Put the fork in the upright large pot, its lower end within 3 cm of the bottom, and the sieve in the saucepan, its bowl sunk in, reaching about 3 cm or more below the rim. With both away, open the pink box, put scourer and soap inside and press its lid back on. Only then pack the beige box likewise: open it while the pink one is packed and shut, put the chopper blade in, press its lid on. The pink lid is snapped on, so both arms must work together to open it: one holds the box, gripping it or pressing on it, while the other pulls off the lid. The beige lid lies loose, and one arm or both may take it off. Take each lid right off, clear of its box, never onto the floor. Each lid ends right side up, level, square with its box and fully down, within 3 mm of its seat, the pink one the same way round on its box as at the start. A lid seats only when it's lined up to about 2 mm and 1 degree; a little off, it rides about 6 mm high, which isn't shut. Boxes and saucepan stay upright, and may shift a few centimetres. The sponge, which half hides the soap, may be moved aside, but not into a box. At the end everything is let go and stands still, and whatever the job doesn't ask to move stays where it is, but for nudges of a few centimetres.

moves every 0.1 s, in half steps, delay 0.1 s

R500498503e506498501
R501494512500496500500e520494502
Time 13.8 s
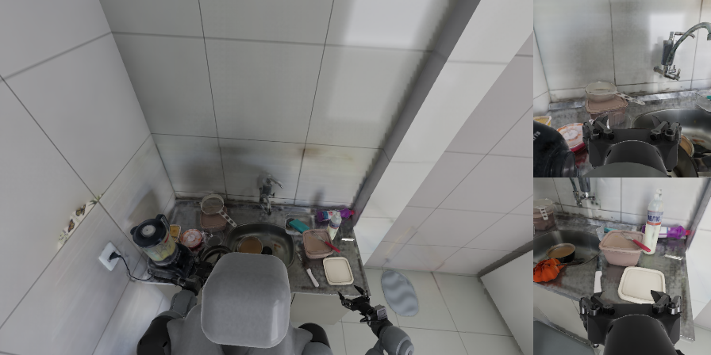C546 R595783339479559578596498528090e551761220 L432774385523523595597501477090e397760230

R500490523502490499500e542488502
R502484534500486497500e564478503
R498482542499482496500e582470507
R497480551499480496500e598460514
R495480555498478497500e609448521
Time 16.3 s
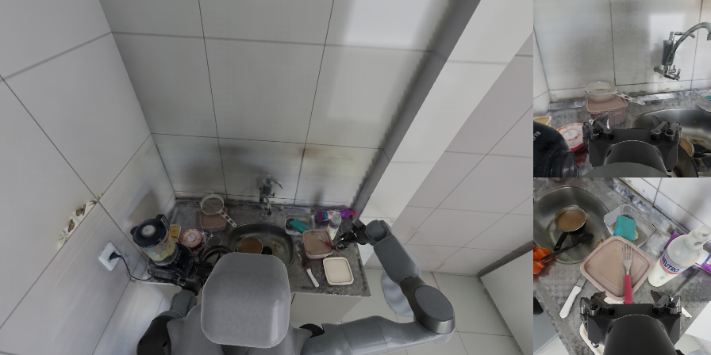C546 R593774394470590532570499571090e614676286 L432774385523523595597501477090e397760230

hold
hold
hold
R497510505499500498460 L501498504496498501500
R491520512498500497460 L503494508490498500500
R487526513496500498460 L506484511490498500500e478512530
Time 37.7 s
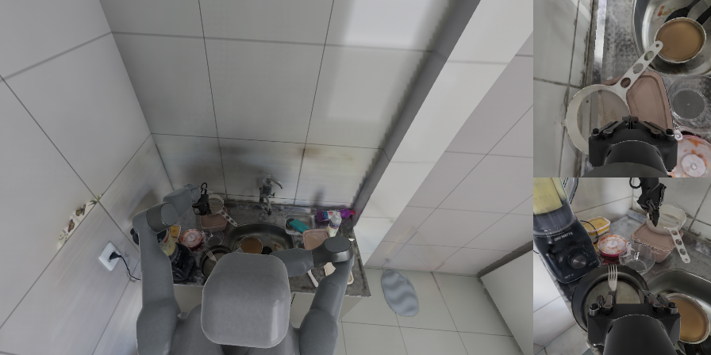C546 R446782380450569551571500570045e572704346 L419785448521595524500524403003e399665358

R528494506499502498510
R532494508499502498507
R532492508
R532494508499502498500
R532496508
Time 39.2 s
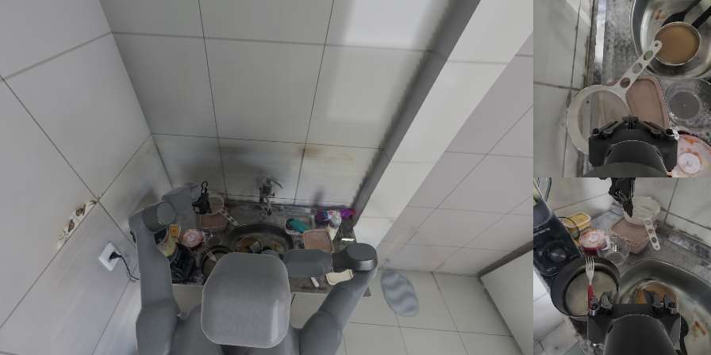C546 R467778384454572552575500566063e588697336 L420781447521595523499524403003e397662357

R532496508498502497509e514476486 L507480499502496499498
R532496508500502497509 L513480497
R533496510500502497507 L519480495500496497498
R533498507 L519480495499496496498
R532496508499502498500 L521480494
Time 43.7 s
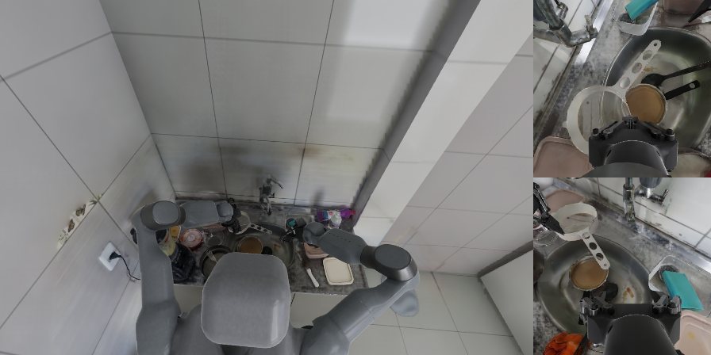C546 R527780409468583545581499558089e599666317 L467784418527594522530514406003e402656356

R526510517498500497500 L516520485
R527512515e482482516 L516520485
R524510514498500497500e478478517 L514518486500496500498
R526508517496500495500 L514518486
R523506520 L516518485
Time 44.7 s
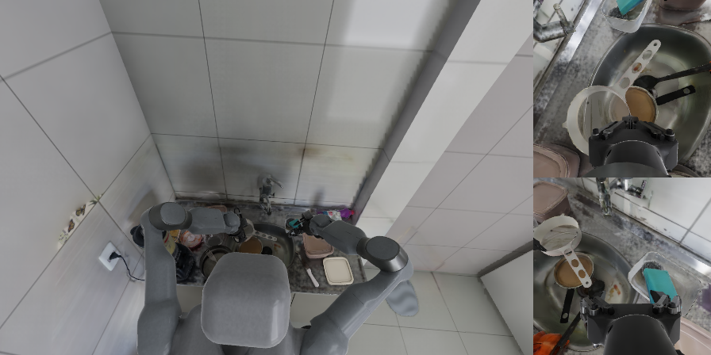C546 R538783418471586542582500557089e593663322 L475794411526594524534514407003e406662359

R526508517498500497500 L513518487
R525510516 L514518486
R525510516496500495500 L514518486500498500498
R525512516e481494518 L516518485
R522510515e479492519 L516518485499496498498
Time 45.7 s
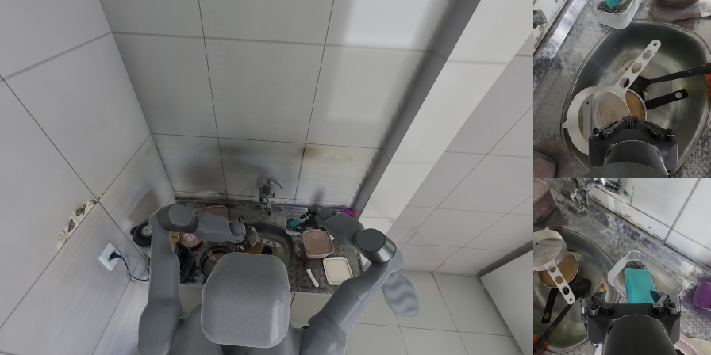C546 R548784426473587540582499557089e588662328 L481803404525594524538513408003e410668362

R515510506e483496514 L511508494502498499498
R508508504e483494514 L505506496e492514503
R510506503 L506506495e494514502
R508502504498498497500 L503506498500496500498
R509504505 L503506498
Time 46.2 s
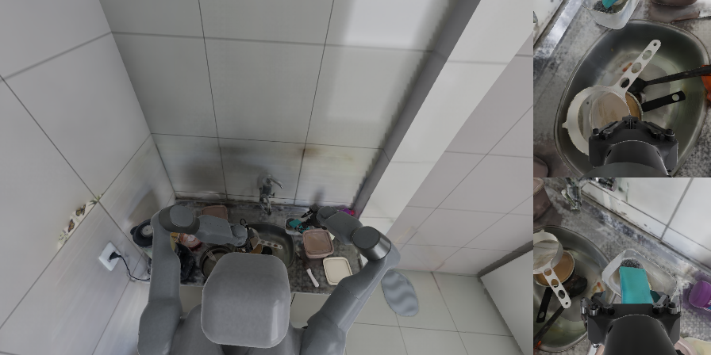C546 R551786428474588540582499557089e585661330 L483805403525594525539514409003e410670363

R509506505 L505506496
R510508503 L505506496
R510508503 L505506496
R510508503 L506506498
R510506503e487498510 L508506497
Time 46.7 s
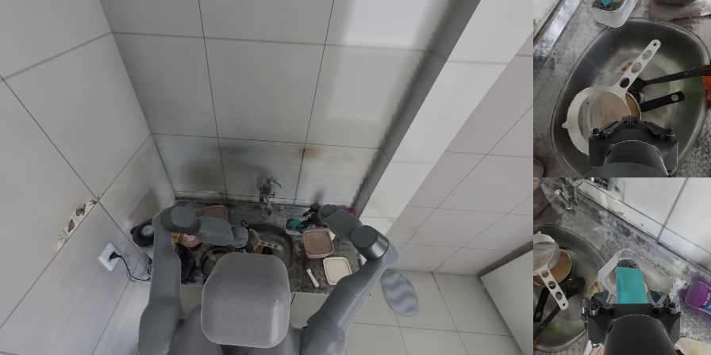C546 R553786430474588539582499557089e584662331 L484807401525594525539514409003e411672363

R510506503498500497500e486496511 L508506497
R510506503 L506506498
R507504505 L506506498500498500498
R507506502 L506504498e494514502
R506506501 L503502500e493512501
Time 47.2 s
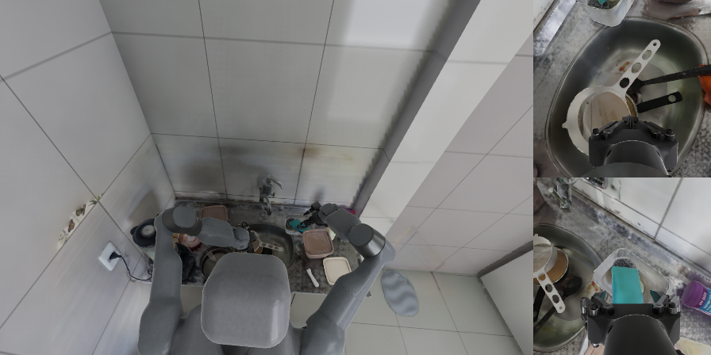C546 R555786431475589539582498557089e583662332 L485808400525594525540514409003e412673363

R502504499
R500504497 L497500505
R500504497 L498500504
R500504497 L498498504
R500504497 L498498504
R500504497 L498500504
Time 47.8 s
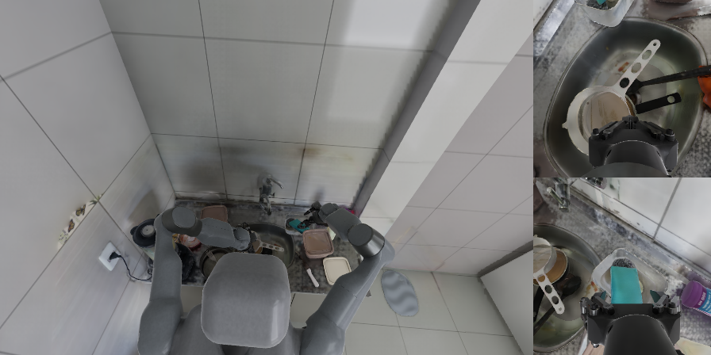C546 R555787432475589539582498557089e583662333 L486809400525594525540513409003e411675364

hold
hold
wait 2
R497510505498500504500 L500512500
R495518509496498508500 L500524500
R493524513495498509500 L502530499
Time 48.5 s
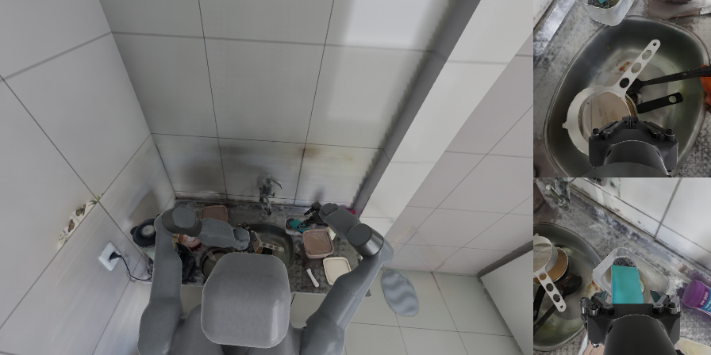C546 R555788432473589537582501557089e582664334 L485810400524594525540514409003e411676364

R496518511498500507500 L502522499
R493518511498500507500 L503520500
R489522511497498510500 L503522500
R490526516497498510500 L502526499e495532504
R491528515495498509500 L502526499e492534503
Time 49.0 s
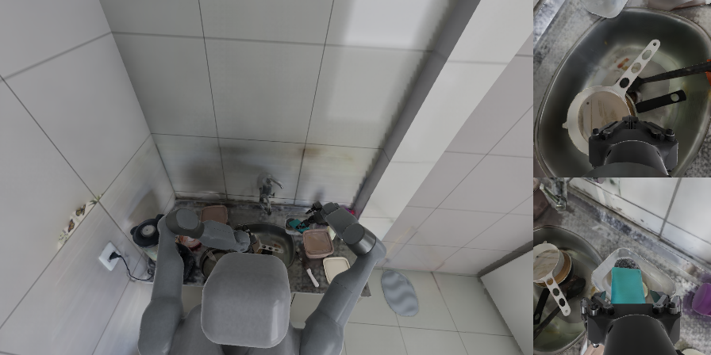C546 R553793434466588534581508559089e581670338 L485816400524594525540514409003e412680365

R495516509497500505500 L501516502
R493516511 L501514502
R489520511500500503500 L502518503
R489520509 L502520499
R491522507 L503520498
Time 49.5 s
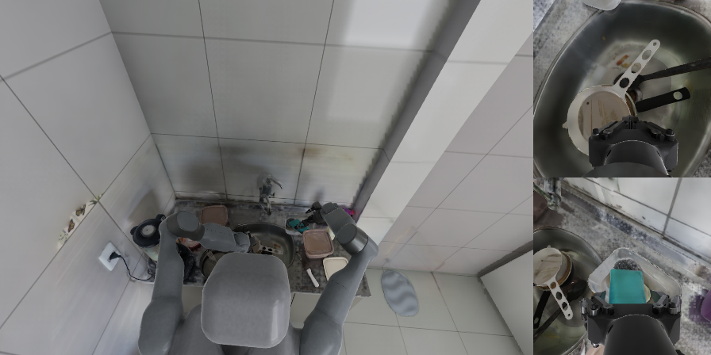C546 R552798436463588531580513559089e578677341 L485821400524594525540514410003e411686365

R487522510 L503524500
R488518507 L503518500e496524501
R494508505501500502461 L502508499500500500518e493516501
R497500502501500502461 L502500499500498500518
R500498503501500502471 L502500499500500500514
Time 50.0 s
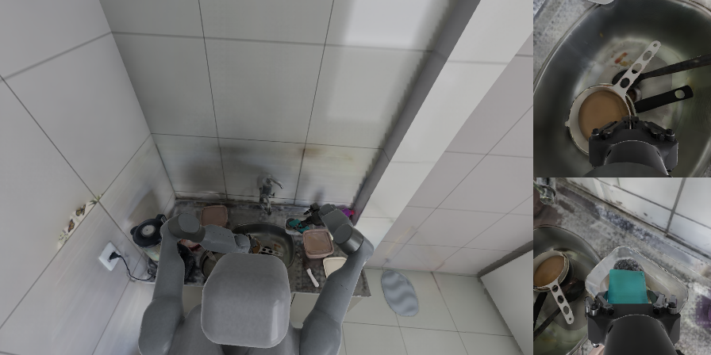C546 R550802437463587531580513559071e576680343 L485824400524594525540514410011e411690366

R500498503501500502487
R500498503500502500489
R498498501500502500489
R498498501501500502489
L500488497
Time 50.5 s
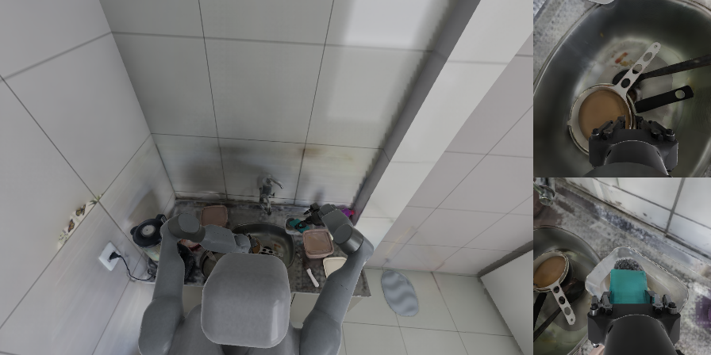C546 R550802438462587531580513559061e576680343 L485824400524594525540514410019e411689366

L496476495
L495468497
L494468499
L496472498
R499488498 L497474500
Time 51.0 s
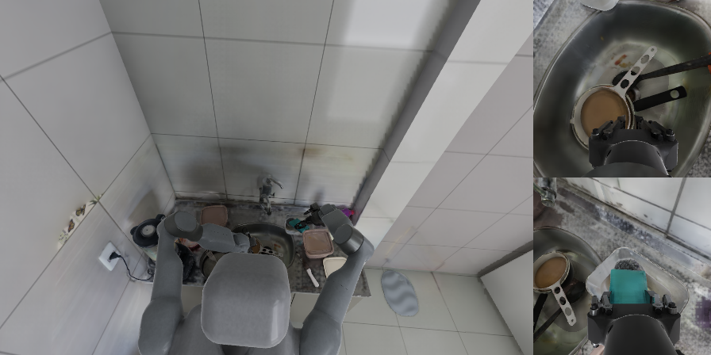C546 R549802438462587532580513559061e577680343 L485819399525594525540514409019e409685365

R498476497 L497472500
R499468498 L497470500
R500468497 L497470500
R502476496 L497478500
R500478490 L498484501
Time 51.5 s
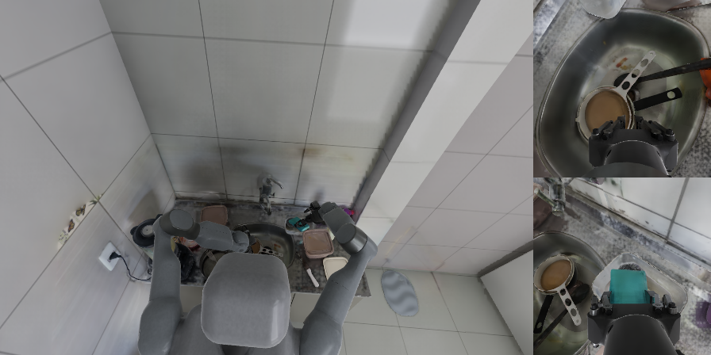C546 R548796437461587532580514559061e578676341 L484813398525594525540514409019e407681364

R498478484 L500486503
R495476481 L500484503e509478498
R495476481 L500484503e512476499
R495478481 L501486502
R495478481 L501488502
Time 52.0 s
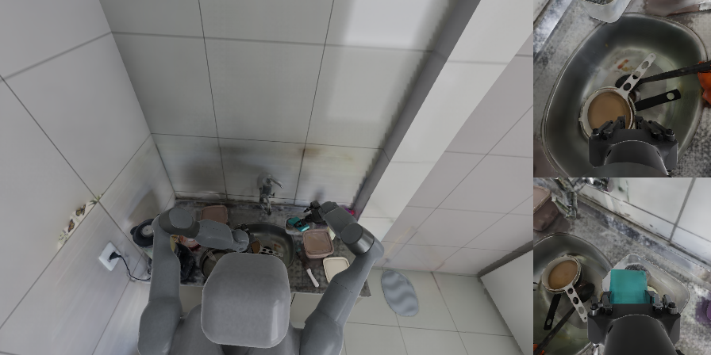C546 R547791433461587532580514559061e580670338 L484810398524594525540514410019e408677364

R495478481 L500488500
R494484477 L501488502
R493492472 L503488500
R492498471 L501486502
R492496471e503480488 L501486502
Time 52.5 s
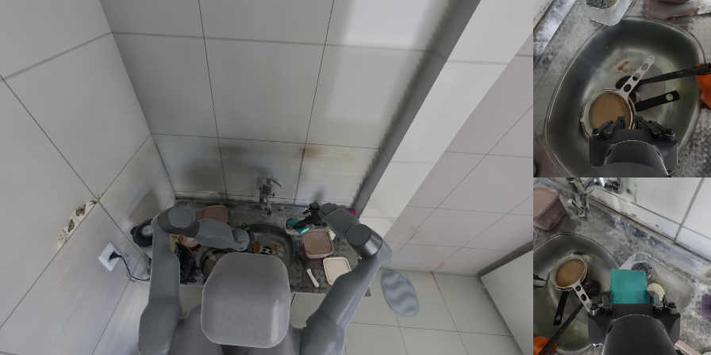C546 R545787429462587532580513559061e583666334 L484808398524594525540514409019e408676363

R492496471e503478488 L501486502e509482498
R492496471 L501486502e510480497
R489496470 L502488503
R491496476 L501490502
R493498475 L501490502
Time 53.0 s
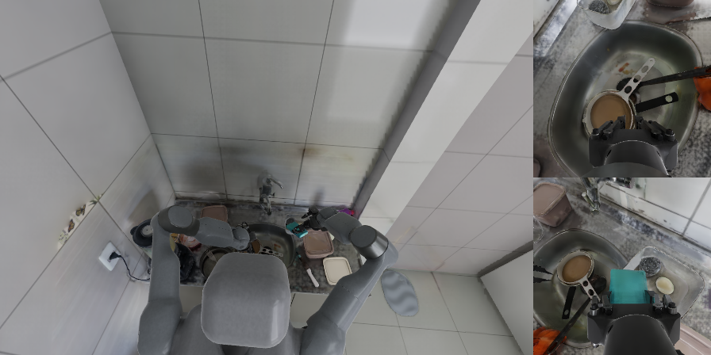C546 R542787421462587532580513559061e585661330 L485805398525594525540514410019e409672363

R495500474502504499490 L503488500
R496500470 L503488500
R494500467501502502490 L503486500
R495500471503502500490 L501486502
R495500468503504500490 L501486502
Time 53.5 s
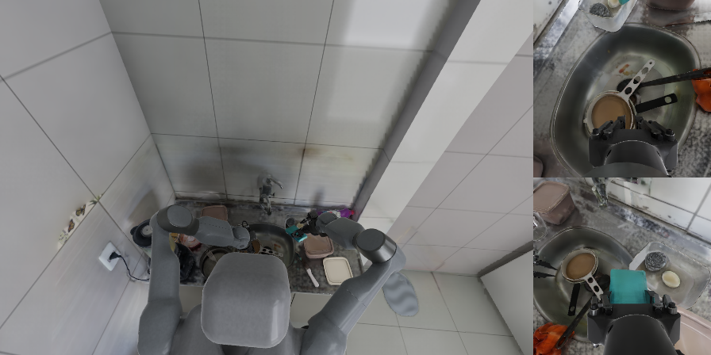C546 R541787415463587534581512558061e588659326 L485803398524594525540514409019e409671362

R492500468 L501488502
R496500472 L501490502e508484497
R497502474503504500490 L501488502e509484495
R500502474507506499490 L501488502
R498506466506506501490 L501488502
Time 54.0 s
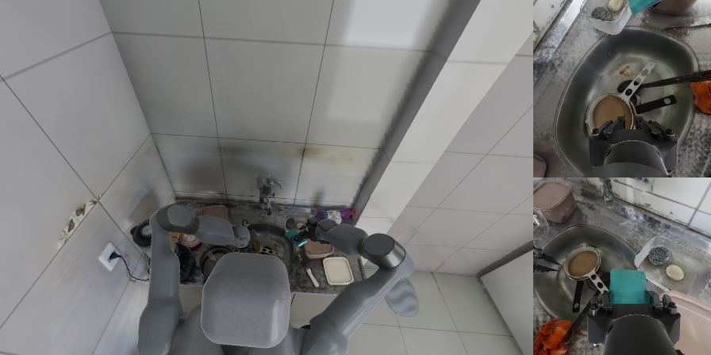C546 R540787408464585538583510555061e591657321 L486800399525594525540514410019e410668362

R498506466503506500490 L502488499
R498506466503504500490 L503488500
R498504468506504501490 L503488500
R501504469506506501490 L501486502
R499504470503506500490 L501488502
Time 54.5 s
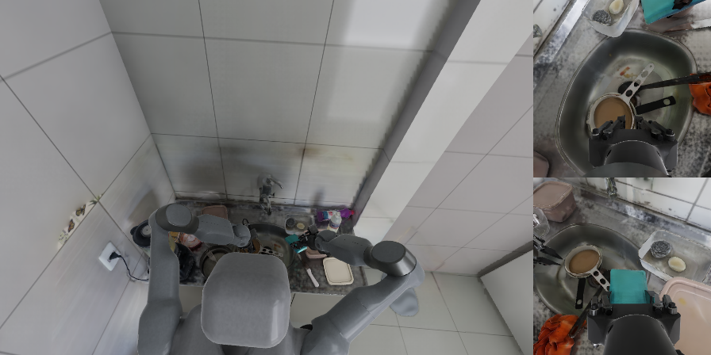C546 R539788401466584543585508552061e596658315 L486798399524594525540514409019e410667361

R501506472503506500490 L501488502
R501506472506506501490 L503488500
R502508468506506501490e525516470 L503486500
R501508466506506501490e525518470 L503488500
R501508469506508501490 L503488500502498499500e506484495
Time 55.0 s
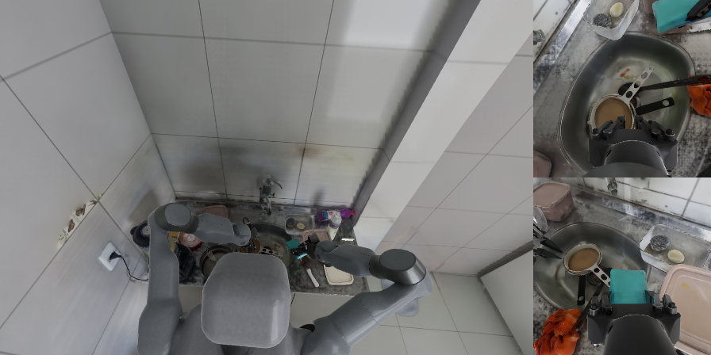C546 R540790394469581549588505547061e600660309 L487796399524594525540514409019e410665361

R500508467506508501490 L503488500e506484495
R500508467506506501490 L501488502
R501508472506506501490 L501490502
R502510473506506501490 L504488502
R499512470504506499490 L507486499500500497500
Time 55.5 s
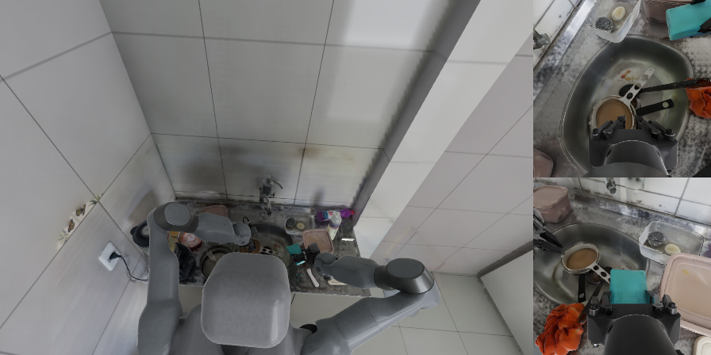C546 R540791388472578556591502542061e605663304 L487793399525593526541514410019e410663360

R501514466503506500490 L507486499
R498514466504506502490 L504486499
R502516468506506501490 L506486501500498497500
R501516466504506499490 L506486501
R501514472 L503490500
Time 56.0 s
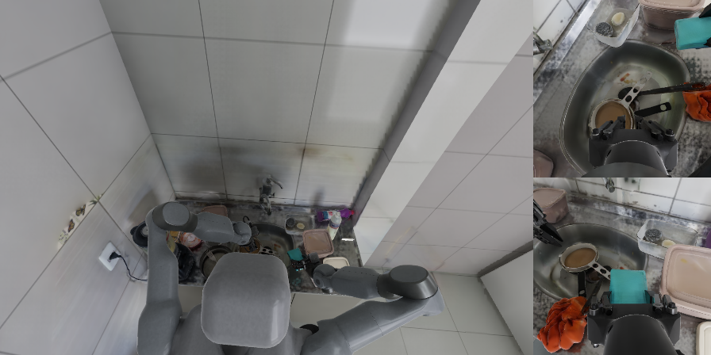C546 R540794381476575562593500537061e607667301 L489791398527593526542513410019e409661359

R499518476501502502490 L507486502502500496509
R502522480503504500490e509526495 L510484500503498495509
R504530476 L512482499503498495506
R500528477501502502490 L512482496501498494500
R502528483 L512482499502498493506
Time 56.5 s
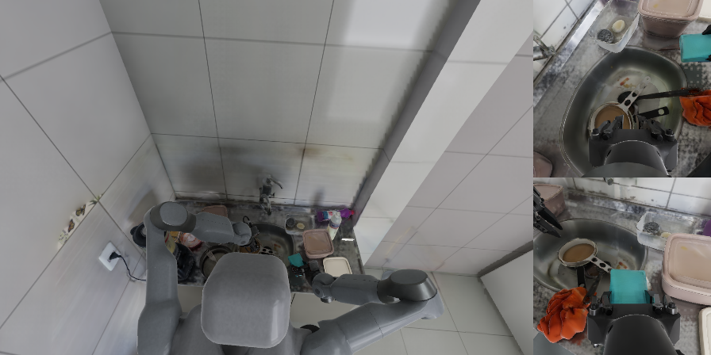C546 R541798377478574564594499534061e609671300 L491788397530592527543513411027e408660359

R503534485 L514484499502498493506
R504532489 L515486496502498493500
R504532489 L514484499502498493500
R501522492 L506490498
R502522493 L512490499503498495507
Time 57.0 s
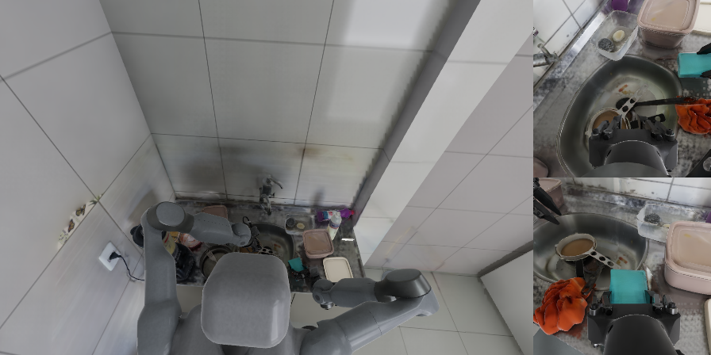C546 R541805374478573564594499533061e609676303 L494785397534589529545512411033e406660358

R501524494 L516488498504496492507
R504530492 L518488491503496490505
R502524493 L512492493501498492500
R502512496499500498519 L517494489503498490508
R499504498500500500519 L522492493503496488508
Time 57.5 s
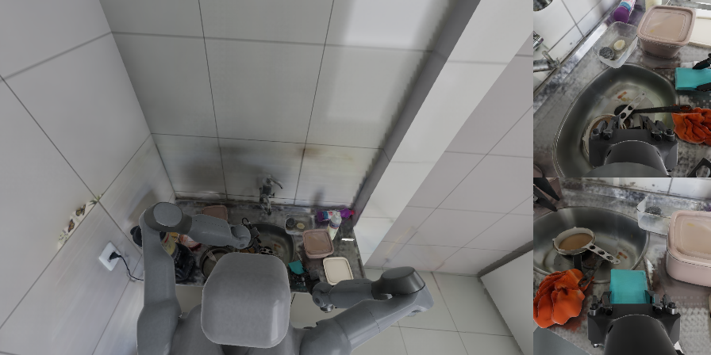C546 R542810372478573564594499533063e609678305 L498782396540586533548511413040e404661358

R497500500500500500515 L521494488501496489505e477526503
R499490498 L517494492503496490509e475528504
R500476500 L515496490503498490508
R503468500 L515494490501498492506
R503468500 L515494493502498493500
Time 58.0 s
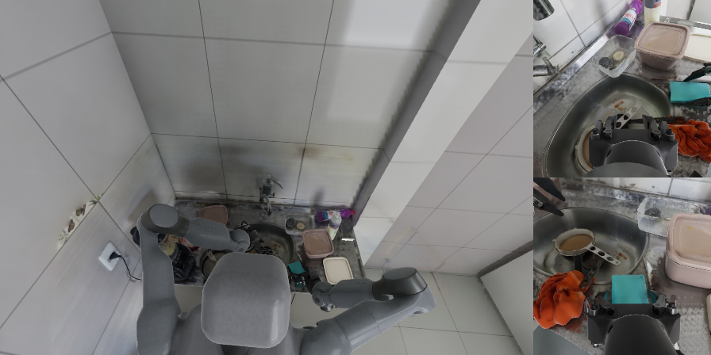C546 R542808372478574564594499533080e609677304 L502781394546581536551509414053e400666359

R501476502 L512496496502498493500
R501476502500500500495e509492470 L508498494501498494508
R504474502497498500495e510490464 L508498497502498496508
R504468505497498500500 L510496497502498496505
R506466508499498498500 L509496495501500494500e488518501
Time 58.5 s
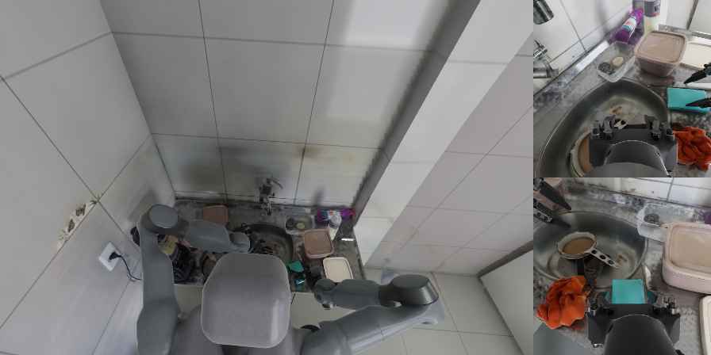C546 R543802372478575563594499534076e611674297 L505780393550578538553508416061e399668359

R504466505499498498500 L511496494501500494500e488518501
R505468503498498497500e506488462 L509498495501498494500
R504468505498496497500e507492461 L511496494501498494500
R501474507 L506498498
R506478508495496497487 L509498498503498495507
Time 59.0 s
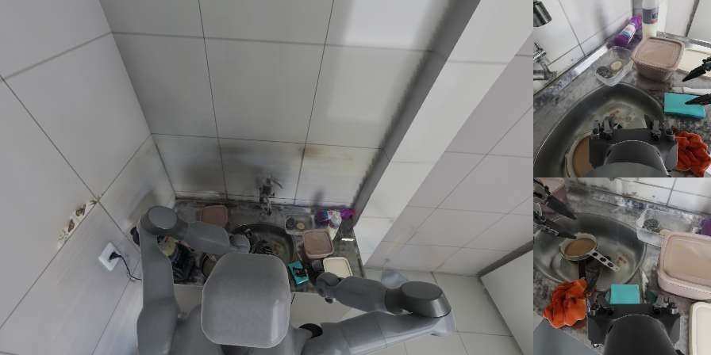C546 R544794373478577560593498537075e612670290 L507779392553575539554506416061e398671360

R511478507488492494487 L515496496504498492507
R515470519488490491491e492468496 L517496489501498492505
R518470519490490490500e492476496 L515494493504496492500
R513470523488488491488 L519496492504496492507
R515474522486486488488 L524498489503498490507
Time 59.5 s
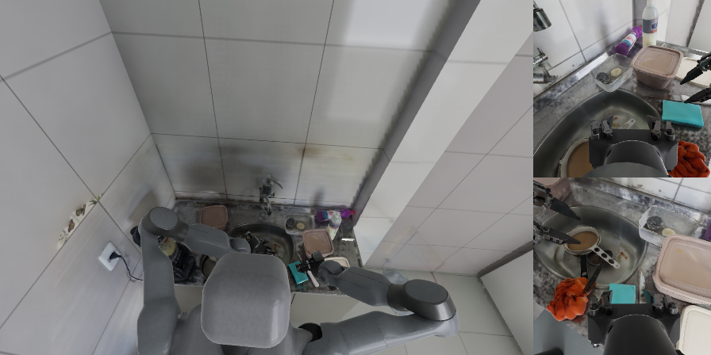C546 R546789374478584549590498544061e609663290 L511778391557570543557505418069e398674360

R519474524487486487492 L525496490504498489505e499528506
R517478522484484487486 L524498489504498489506e499532506
R520480522482484486488 L526498487501498489505
R517482522484486487491 L521498491503496490500
R515486519490490490486e440440553 L524500491504496492508
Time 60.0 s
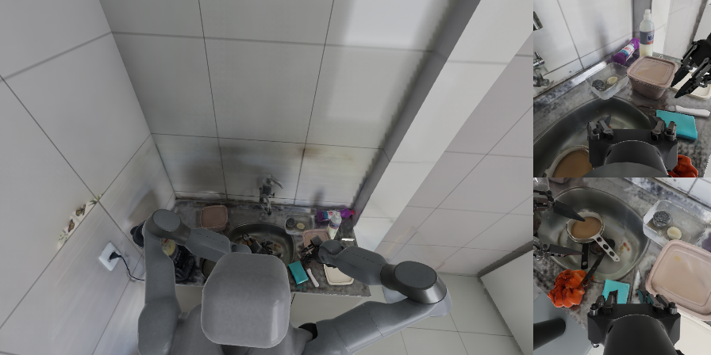C546 R550784378481593533583498556041e601652298 L517777389562563547559502419078e399680362

R515490516489492493488e434440552 L529502488504498492507
R527494515489490489492 L530502489504498492505
R522494518489490489500 L529502492504498492500e509540505
R517494515490492490500e442466543 L529502492505498491500e507544505
R515496519495494494500e446468538 L527506492504496492500
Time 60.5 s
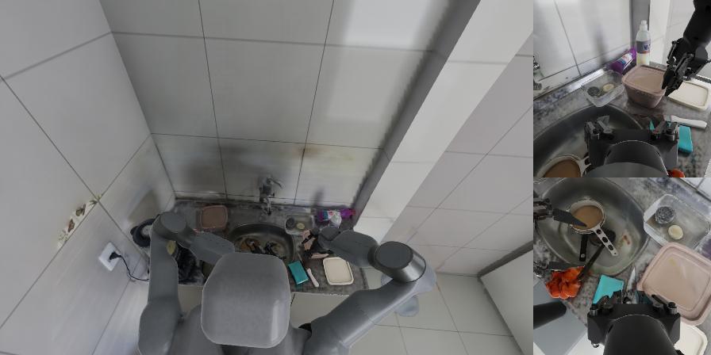C546 R553781381484596522578499562028e590643308 L524777386566556551561500421085e403687364

R520502515498498494500 L527508492502496493500
R517506512 L531506494502498493500
R511506511 L529508495505498493500
R513506513e478492520 L529508495505498493500e513550500
R514504514499498498500e473492521 L528510493503498495500e509556498
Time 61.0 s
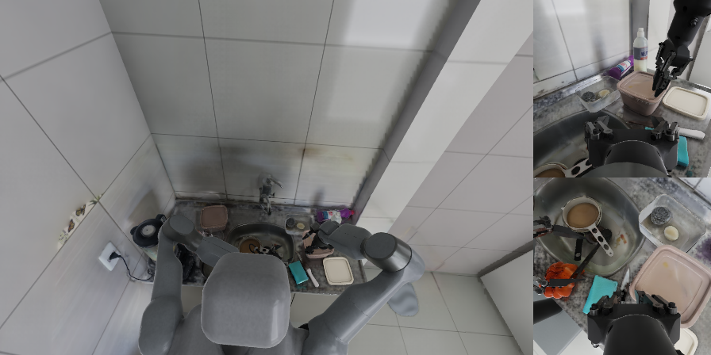C546 R555781385485597520578498563028e584640313 L531779384568550554563499422085e408694365

R515504509 L518508496
R509502505 L520506497503498498500
R504502499 L528506496505498496500
R503502498 L528510493503498495500e515550496
R503502498 L528510496503496495500e509558493
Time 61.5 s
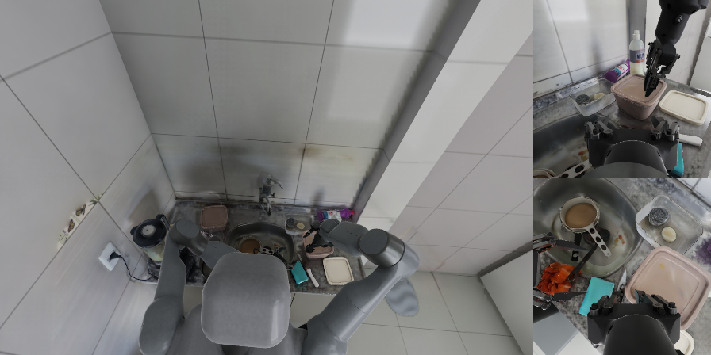C546 R557781387486597520577498564028e581639316 L537780383569545557564499423085e412703365

Re488494507 L525514496503496495500
Re488494507 L528510496503498495500
L520508497
L520512502502498499500e504544489
L522514505503498498500e504554486
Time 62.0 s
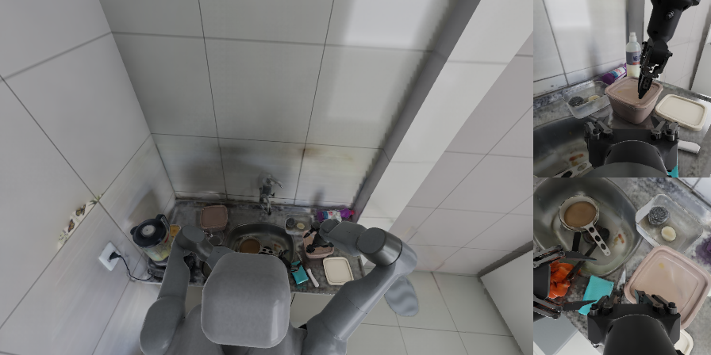C546 R557782387486597520577498564028e580638316 L543783381570541559565499424085e415713364

L518520506
L519516508502498499500
L519510505503498498500e510538487
L518512504e503544485
L512514503
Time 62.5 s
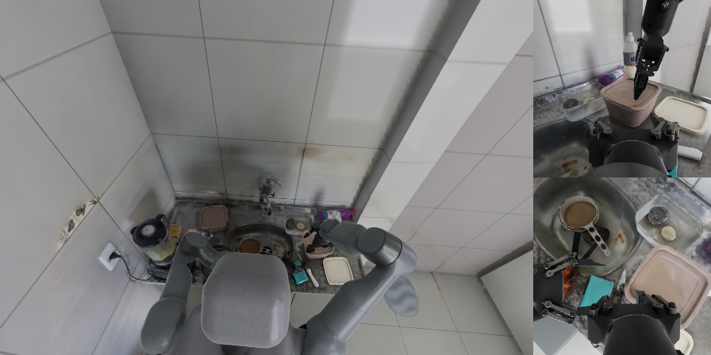C546 R557782387486597520577498564028e579638317 L548786382570538561566499425085e418723361

L513510507502498499500
L515508503
L508508501e497532487
L505506503e490534485
L502510506
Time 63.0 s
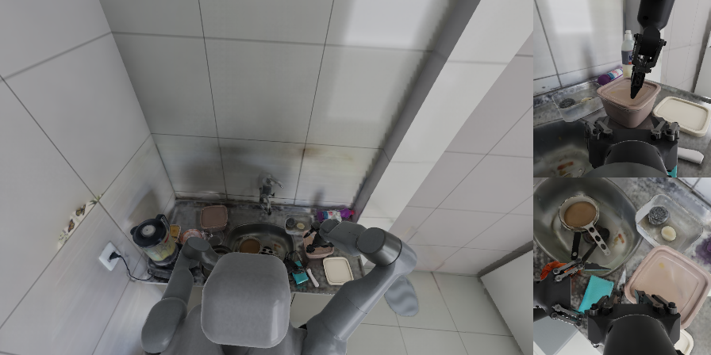C546 R557782387486597520577498564028e579638317 L551788383570538561566499425085e419729358

L503508510
L505508509
L507506505e497524487
L507506505e495528484
L502510506
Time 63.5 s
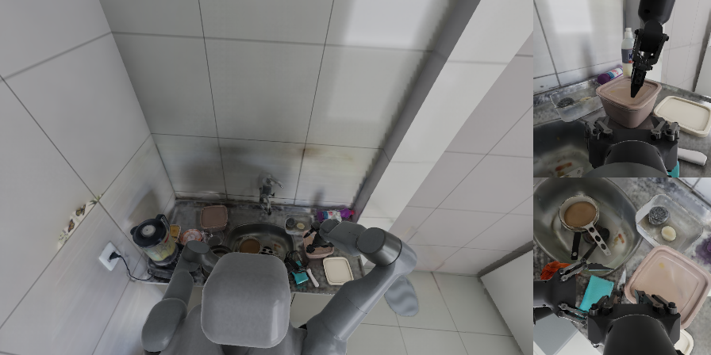C546 R557782387486597520577498564028e579638317 L553790384570537561566499425085e419733356

L502508509
L503508508
L507506505e500520487
L507506505e499524486
L505510506
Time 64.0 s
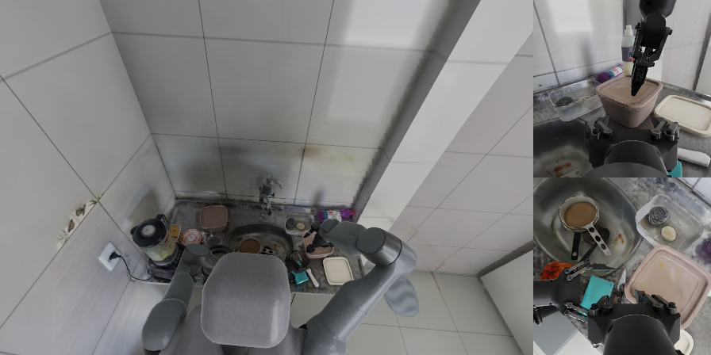C546 R557782387486597520577498564028e579638317 L554792385570537561566499425085e419737354

L499506508
hold
hold
hold
R500512500 L508504504
R501524502 L515508509
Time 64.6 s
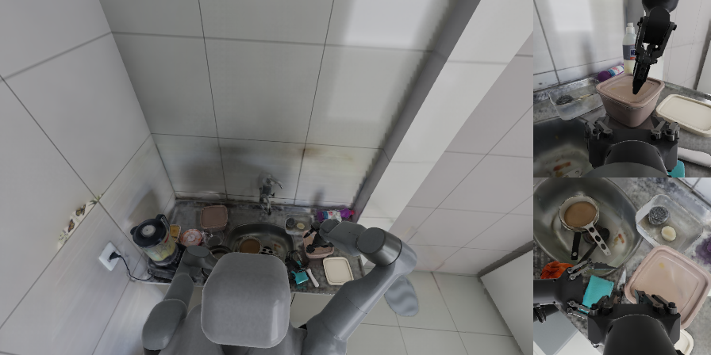C546 R557782387486597520577498564028e579638317 L554793386569538562567499426085e419739353

R502532499 L517510512502500499500
R500524500 L512508509e506522485
R498522501 L513510510e509528483
R500524503 L517516512
R501522502 L516510513
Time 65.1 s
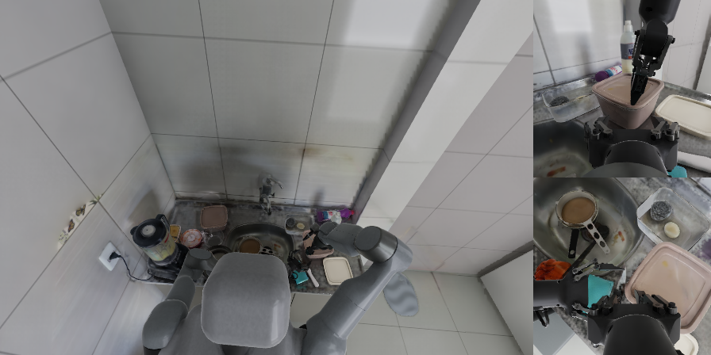C546 R557788387486597519577498564028e580641320 L558795388570537561566499425085e421742351

R500522500 L508506507
R500522503 L500502503e500514490
R500514500498498501472 L500500500e497514490
R500506500498498501472e512510499
R500504500500500500482e512508496
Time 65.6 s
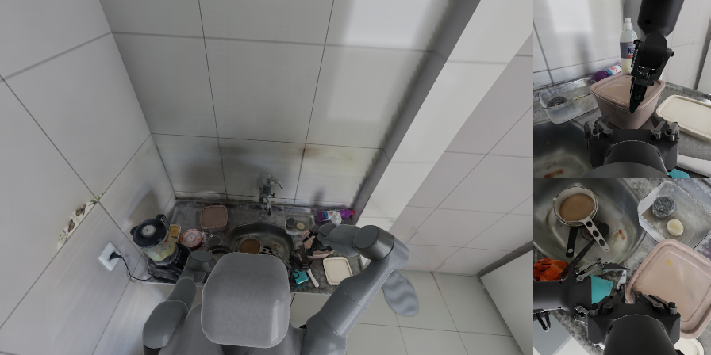C546 R557792387486597519576499564015e580644322 L559796389570537562567499425085e423744350

R500502500500502500488
R500502500500500500488
R500502500500500500488
hold
hold
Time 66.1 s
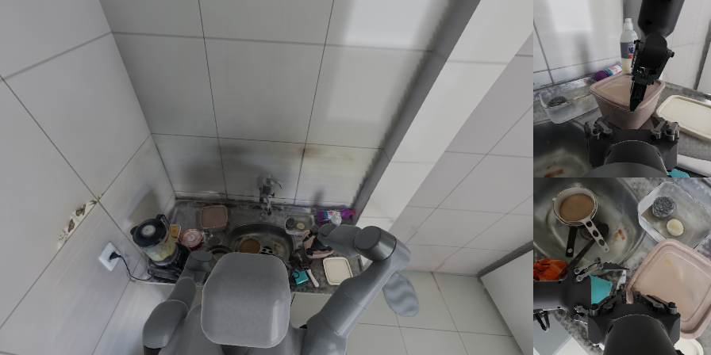C546 R557792387486597519577498564012e581645322 L559796389570537562567499426085e423744350

R491502492
R482500486
R480500485
R486500488 L500500500500498500471
R495500494 L500500500500498500471e499510493
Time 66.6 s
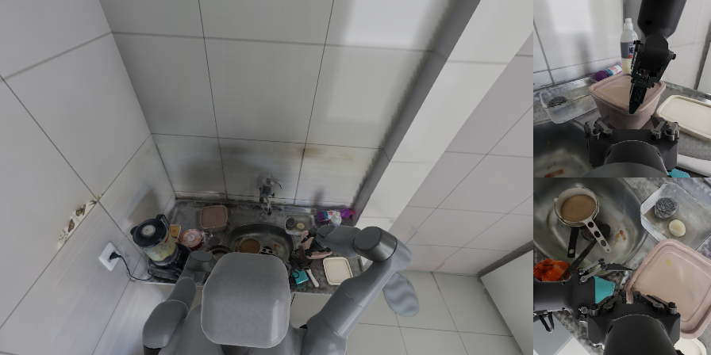C546 R555792386486597520577498564012e581644322 L559796389569537562567499426082e423744350

R495500494 L502500499499500498480
R495500494 L502500499499500498495
R496500495
R498500497
hold
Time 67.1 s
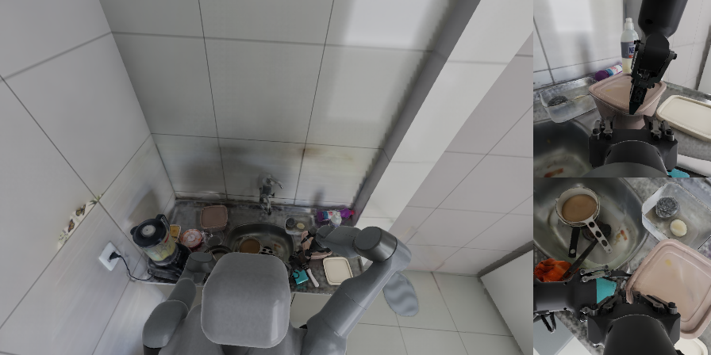C546 R555792386486597520577498564012e581644321 L559796389569537562567498426058e423745349

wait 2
R498492497495500504490
R496482495491500507490
R496474498490500510490
R494472499490500510490 L498500504
R496474498490500510490 L499498506
R496474495490500510490 L499498506e495512491
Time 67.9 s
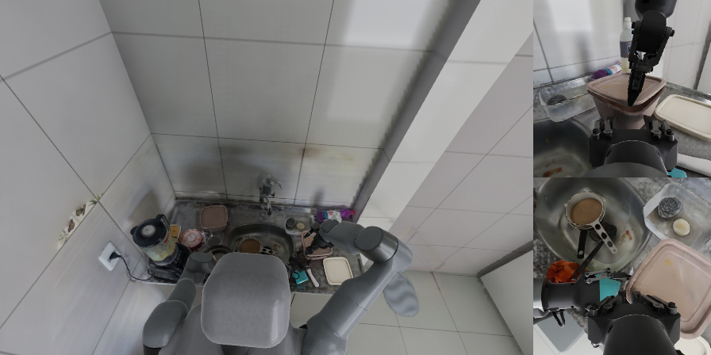C546 R555787385480597512577508564012e581643321 L559797388570537562567498426058e422746348

R496484495494500505490e485490504 L498498507e496514488
R495486497494500505490e482490506 L498498507
R495482494491498507490 L499498508
R500488497494500505490 L498498507
R515494516 L500498500500500500532
